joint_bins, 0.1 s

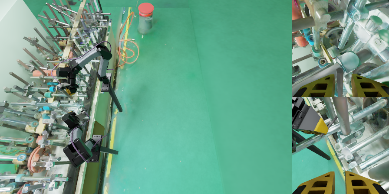R joints 34 63 50 -36 -28 -15, 206 -81 1065, 23 71 -67, 88 -45 -17, 8. L joints -50 65 18 15 0 100, 206 59 972, 54 -66 -52, -19 50 -84, 15. Camera -406 389 2034, 1 -42 -91, -100 -2 0

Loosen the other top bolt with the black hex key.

128 128 128 128 128 128 18 128 128 128 128 128 128 40
